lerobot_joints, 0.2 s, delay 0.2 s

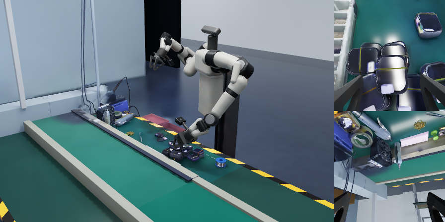R joints 52 82 116 -135 26 -67 -92, 279 -248 372, 56 4 -83, 0 100 5, 89. L joints -26 94 -63 -106 33 -22 -33, 306 292 82, 28 -66 -70, -92 -39 -1, 66. Camera 900 1768 842, -31 -89 -34, -94 33 0
{"right_j1.pos": 52.3, "right_j2.pos": 81.8, "right_j3.pos": 116.0, "right_j4.pos": -135.0, "right_j5.pos": 25.6, "right_j6.pos": -66.7, "right_j7.pos": -91.6, "right_grip.pos": 99, "left_j1.pos": -25.7, "left_j2.pos": 93.6, "left_j3.pos": -63.3, "left_j4.pos": -106.0, "left_j5.pos": 32.8, "left_j6.pos": -22.3, "left_j7.pos": -33.3, "left_grip.pos": 73}

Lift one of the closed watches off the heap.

{"right_j1.pos": 52.3, "right_j2.pos": 81.8, "right_j3.pos": 116.0, "right_j4.pos": -135.0, "right_j5.pos": 25.6, "right_j6.pos": -66.7, "right_j7.pos": -91.6, "right_grip.pos": 99, "left_j1.pos": -25.6, "left_j2.pos": 93.4, "left_j3.pos": -63.2, "left_j4.pos": -106.0, "left_j5.pos": 33.0, "left_j6.pos": -22.4, "left_j7.pos": -34.0, "left_grip.pos": 72}
